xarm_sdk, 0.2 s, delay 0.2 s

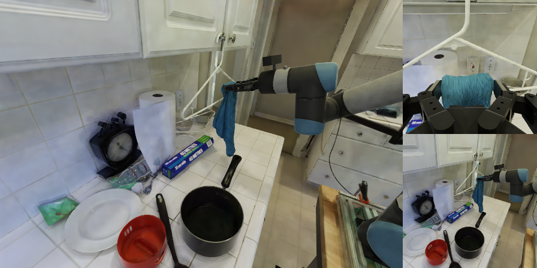R 585 -98 364, 94 -17 -30, -18 -98 0, 76. Camera 387 527 530, 39 -77 -51, -87 -48 7
arm.set_servo_cartesian([585.0, -97.6, 364.2, 180.0, -72.8, -10.4])
arm.set_gripper_position(759)

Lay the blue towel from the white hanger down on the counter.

arm.set_servo_cartesian([565.3, -105.2, 363.5, 180.8, -69.9, -17.2])
arm.set_gripper_position(364)
